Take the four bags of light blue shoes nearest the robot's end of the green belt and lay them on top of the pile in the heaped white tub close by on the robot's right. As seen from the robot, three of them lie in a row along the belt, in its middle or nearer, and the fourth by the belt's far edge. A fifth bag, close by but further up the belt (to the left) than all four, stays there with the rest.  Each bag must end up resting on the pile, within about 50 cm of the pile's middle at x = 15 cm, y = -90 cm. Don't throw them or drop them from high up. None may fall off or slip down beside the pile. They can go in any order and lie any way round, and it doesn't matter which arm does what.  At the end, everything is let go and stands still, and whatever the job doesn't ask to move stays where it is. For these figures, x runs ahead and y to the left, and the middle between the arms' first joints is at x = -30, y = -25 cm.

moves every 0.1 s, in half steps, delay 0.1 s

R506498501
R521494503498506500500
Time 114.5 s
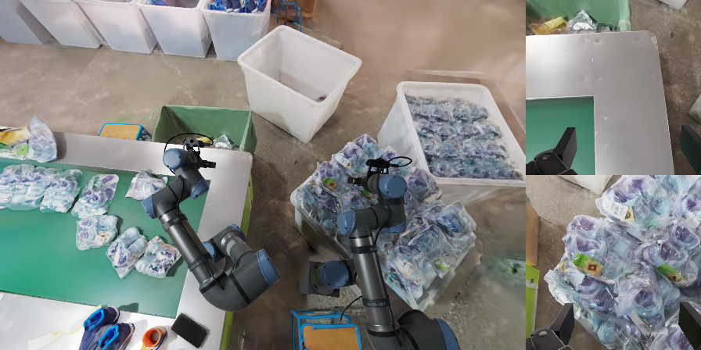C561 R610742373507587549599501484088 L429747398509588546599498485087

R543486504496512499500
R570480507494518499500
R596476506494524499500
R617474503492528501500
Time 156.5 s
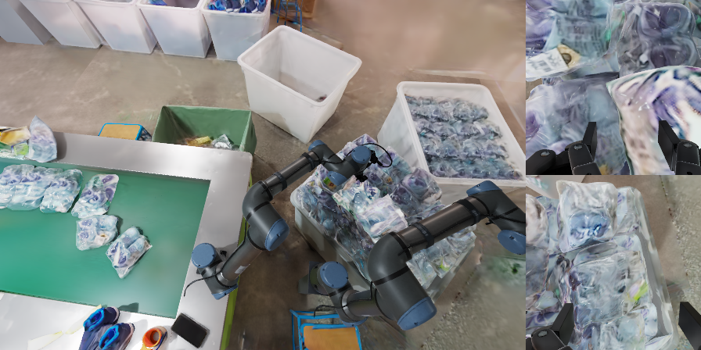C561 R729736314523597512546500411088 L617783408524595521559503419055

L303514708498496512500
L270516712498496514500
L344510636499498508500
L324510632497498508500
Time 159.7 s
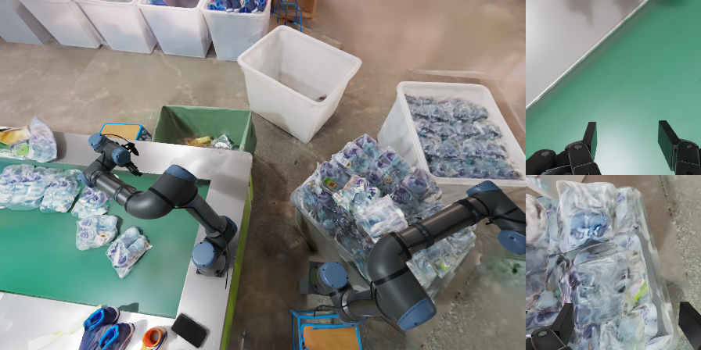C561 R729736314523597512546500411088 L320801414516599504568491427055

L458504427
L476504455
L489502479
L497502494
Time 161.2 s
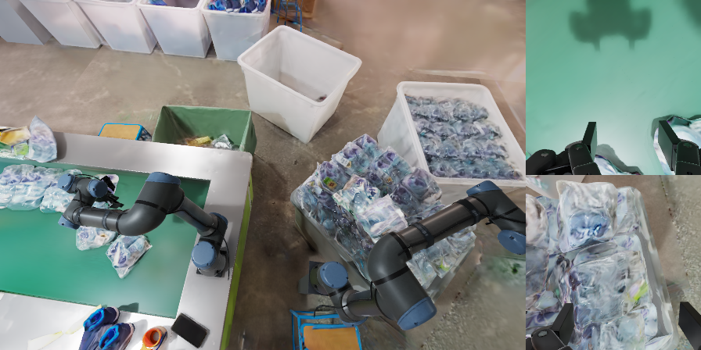C561 R729736314523597512546500411088 L301813368522597510570492429055

L492580259518492496500
L514572282516494498500
L528560315516494498500
L530546361512496498500
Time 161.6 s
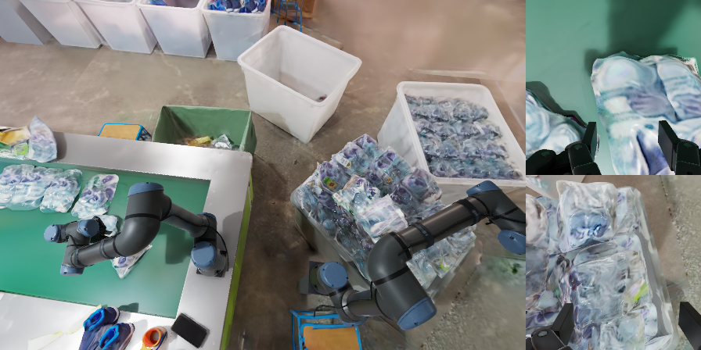C561 R729736314523597512546500411088 L300827326524595521572497431055

L523528412508496501500
L509512464
L503502492
hold
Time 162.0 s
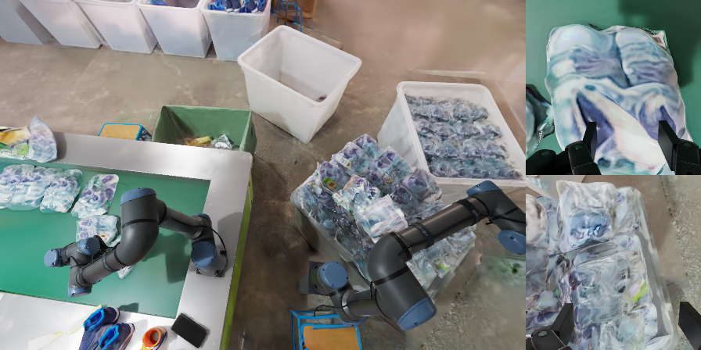C561 R729736314523597512546500411088 L304831311523594525574500433055

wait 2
L501512506
L503524510500502500500
L503524510
L505524507500504498500
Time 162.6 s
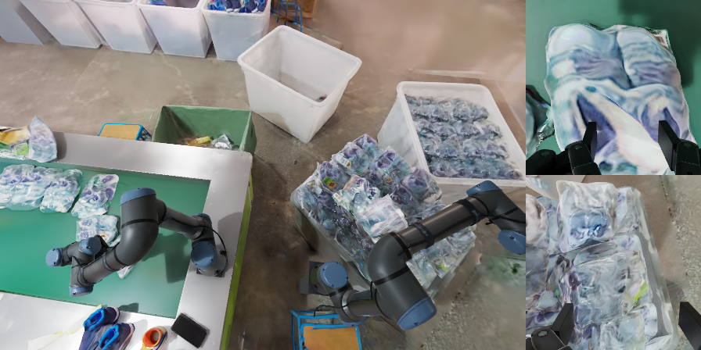C561 R729736314523597512546500411088 L304833312523594525574500432055

L505526509
L505526509
L507526507
L507526507
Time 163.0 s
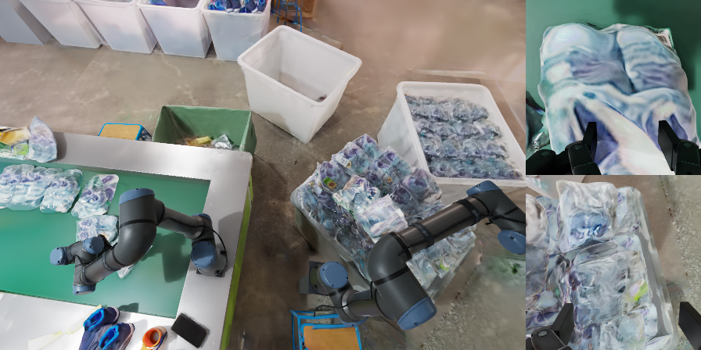C561 R729736314523597512546500411088 L305837313523594525572500431055

L509532509
L507532509
L507530509
L507530509
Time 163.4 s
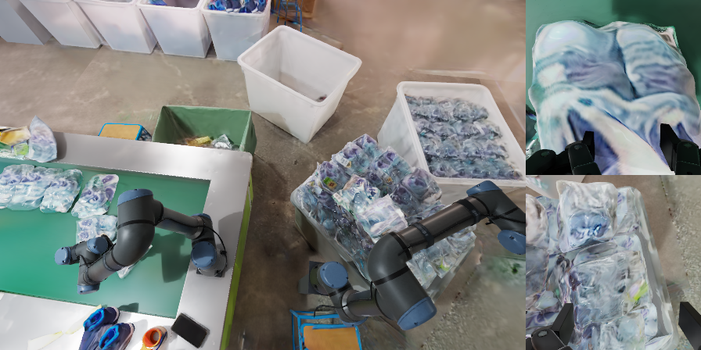C561 R729736314523597512546500411088 L306842314523594525573500431055

L507526507
L507524505
L505518505500502500460
L505514505500502500460
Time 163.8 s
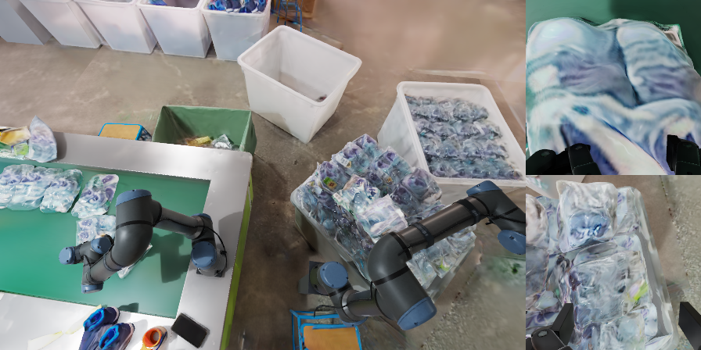C561 R729736314523597512546500411088 L307846315523594525572500431055

L503508504500500500460
L502506502500500498463
L502504500500500498475
L502504500502500500475
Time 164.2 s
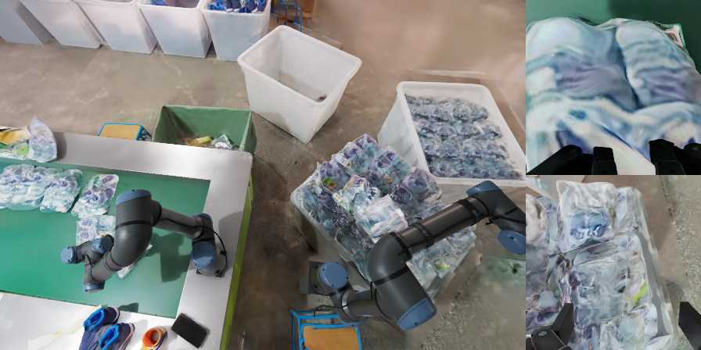C561 R729736314523597512546500411088 L307847316523594524572500431025

L502490500502500500475
L502478500
L502468500
L498466500
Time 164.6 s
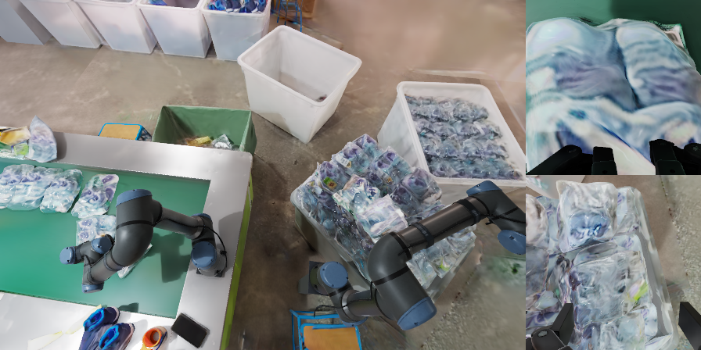C561 R729736314523597512546500411088 L308845316524594525572500431025

L498470500
L498470500
L500470500
L498466500
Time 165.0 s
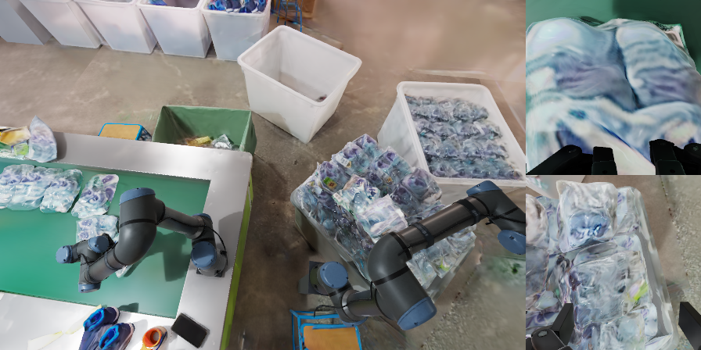C561 R729736314523597512546500411088 L308840316524594525572500431025

L498466500
L498468500
L500468500
L500468500
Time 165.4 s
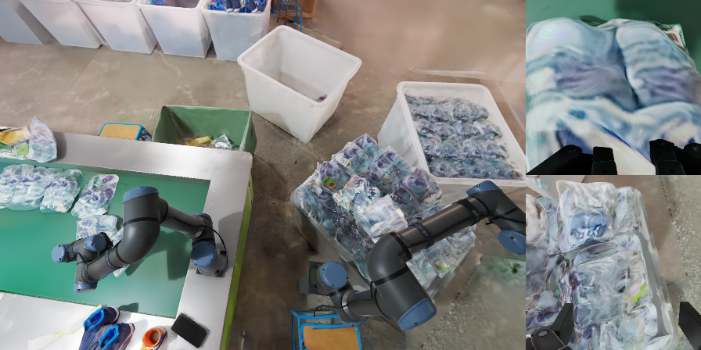C561 R729736314523597512546500411088 L308834316524594525572500431025

L498466500
L498466500
L498470500
L500482500
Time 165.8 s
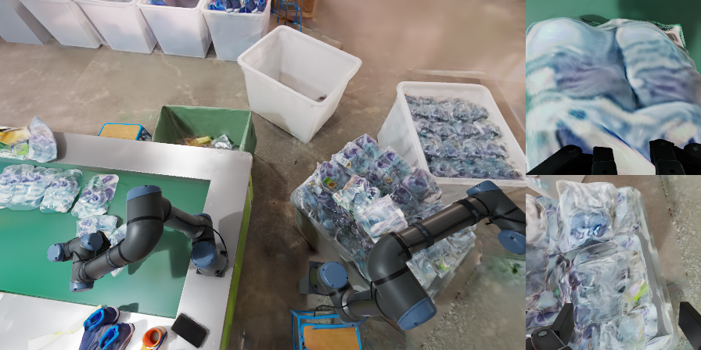C561 R729736314523597512546500411088 L308828316524594525572500431025

L500492500
hold
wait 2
L492492515498500500490
L473474558494502501490
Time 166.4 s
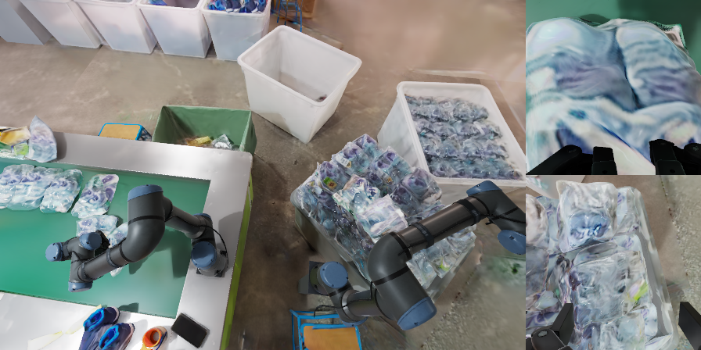C561 R729736314523597512546500411088 L308826316524594525572500431025

L451446621488504502490
L442422685484504504490
L453404738485504506490
L477394771485504510490
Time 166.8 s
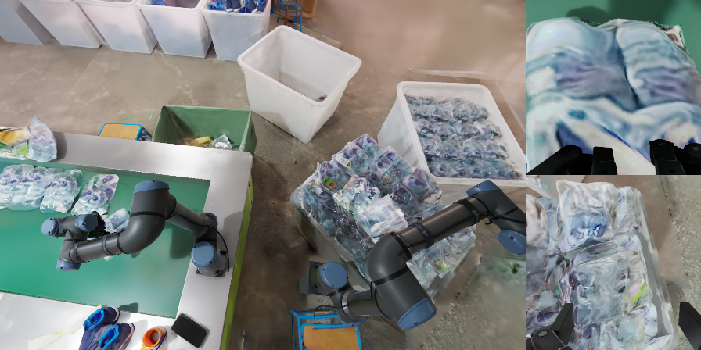C561 R729736314523597512546500411088 L299816340522596518571497430025

L511390781487504510490
L538398759491502509490
L550418711495502507490
L540450636497502504490
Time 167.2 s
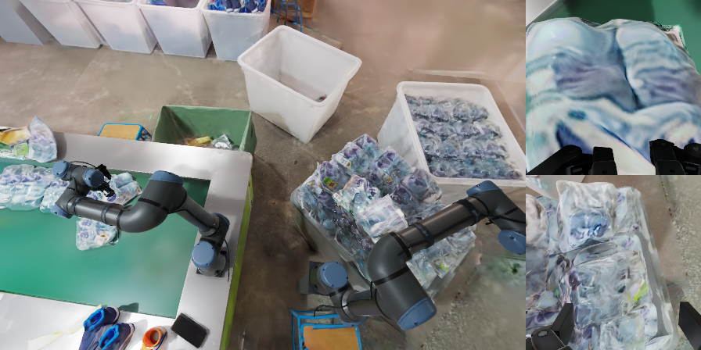C561 R729736314523597512546500411088 L301796388516598510570496428025

L520480562
L506498513
hold
hold
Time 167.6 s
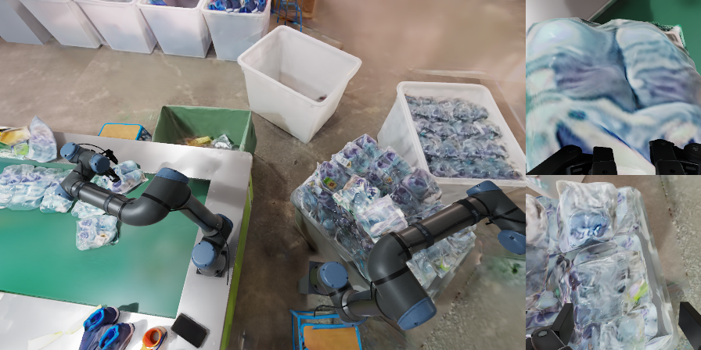C561 R729736314523597512546500411088 L305791400515598509569496428025

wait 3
L503502508
L510502529500500502490
L522500562
L539496598499500506490
L557494630499500506490
L579494657499502508490
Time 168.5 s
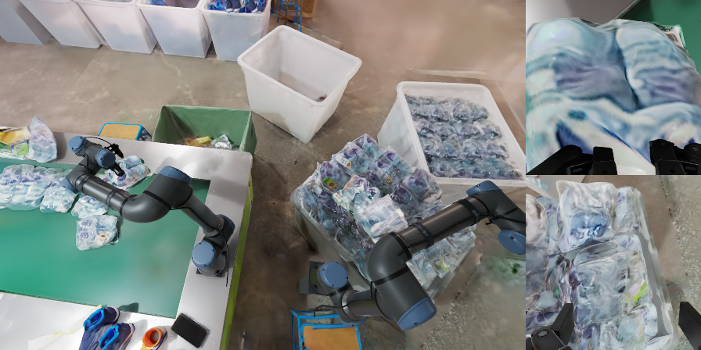C561 R729736314523597512546500411088 L310791412513599509569497428025

L602494680501502508490
L633494698503502508490
L667494714505500509490
L704494719507502509490
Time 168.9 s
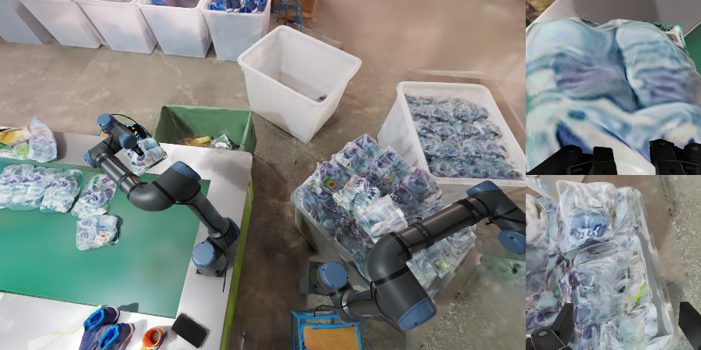C561 R729736314523597512546500411088 L330790445508599509569501427025

L642496643505502505490
L665496638506502503490
L712494652508500503490
L693494634506500503490
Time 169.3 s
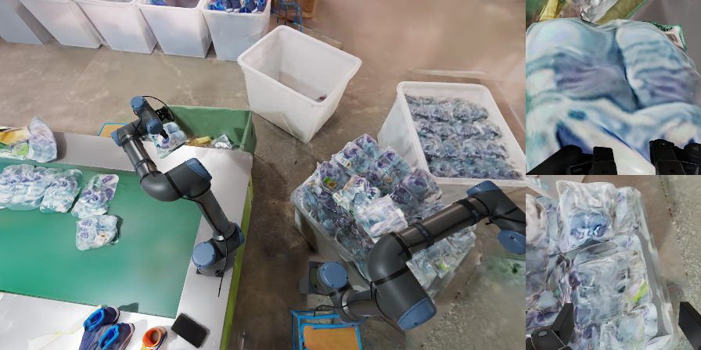C561 R729736314523597512546500411088 L361789475505599513568506427025

L711494619508502503490
L762496617510502501490
L740496606510502501490
L753496582510500497490
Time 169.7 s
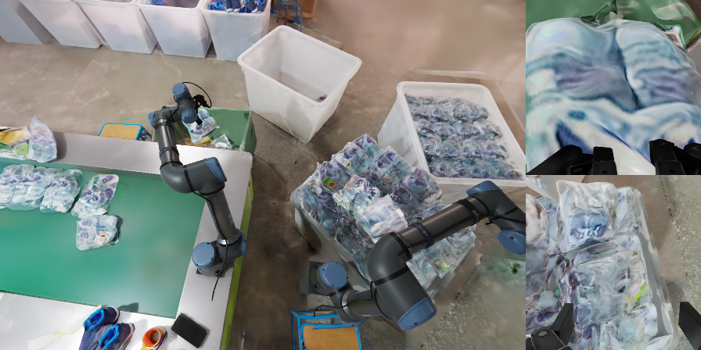C561 R729736314523597512546500411088 L406788499504598519567511427025

L799494567512502496490
L772494557511502494490
L774494528509502495490
L813494505511502490490
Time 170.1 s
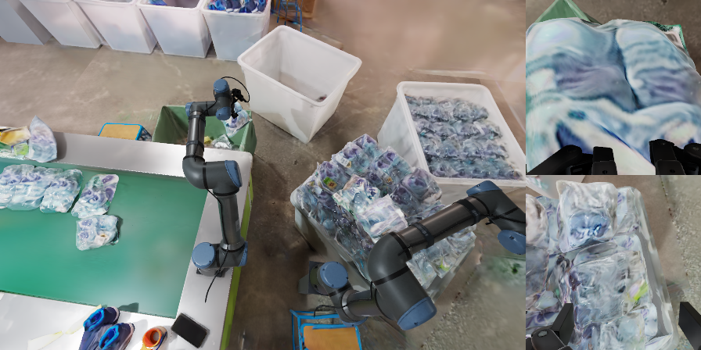C561 R729736314523597512546500411088 L452788510506597524567514427025

L785492503511502492490
L775498474509502489490
L803496444508502487490
L774496448507504489490
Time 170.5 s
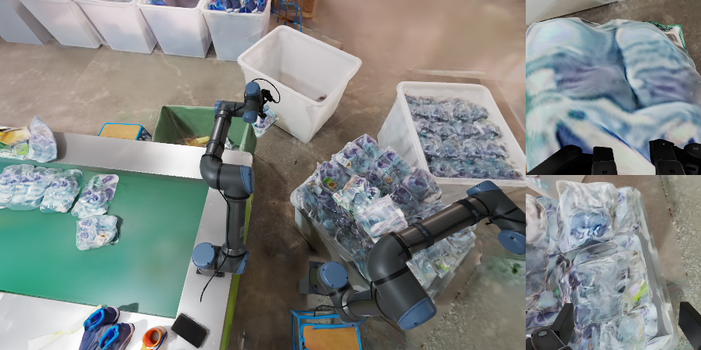C561 R729736314523597512546500411088 L503787508512595530567514427025

L755496426507502489490
L769496400506502485490
L744496405504502485490
L716496395502502486490
